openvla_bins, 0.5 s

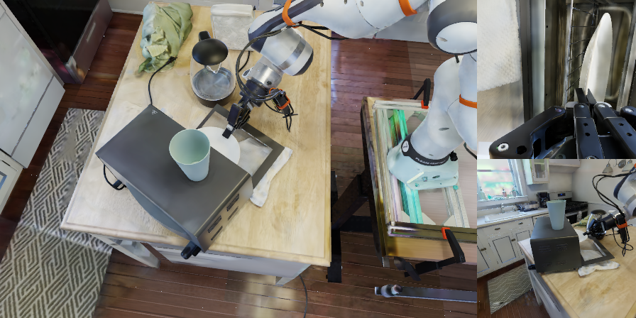R -32 -73 936, -55 83 5, -25 -11 -96, 3. Camera 931, -1 -46 -89

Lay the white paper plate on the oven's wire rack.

100 162 116 129 128 128 0
